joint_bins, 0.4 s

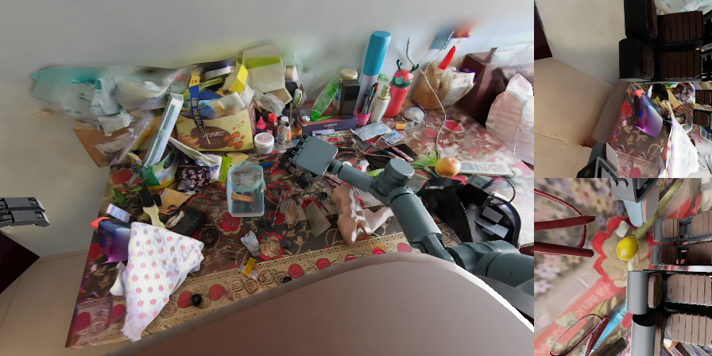R joints 124 -75 -81 -50 -73 -53 63, 553 -298 4, 24 -2 -97, -95 -21 -23, 11, tips -72 -82 99, -70 -102 106, -48 -112 104, -14 -81 61, 5 -92 54. L joints -114 -71 -135 86 -95 -118 -95, 413 361 213, 25 9 -96, 64 -76 10, 114, tips -78 57 118, -104 184 107, -79 197 103, -12 82 60, 8 92 53. Torso joints 78. Base. Head -22 49. Camera 58 -22 627, 61 -23 -76, -35 -94 0

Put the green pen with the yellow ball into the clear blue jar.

132 127 128 136 129 127 123 10 128 128 128 128 128 128 130 135 123 128 128 128 128 128 128 128 128 128 128 128 128 128 201 128 128 128 128 128 128 128 128 128 128 128 128 128 128 128 128 128 128 128 128 128
